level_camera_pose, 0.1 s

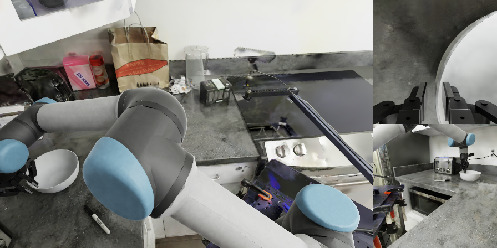R -505 660 426, 11 98 17, 50 -20 84, 17. Camera 723, 0 67 74, 100 0 0
R374665357511598517550480584017

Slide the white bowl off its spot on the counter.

R374665356510598517550480584040
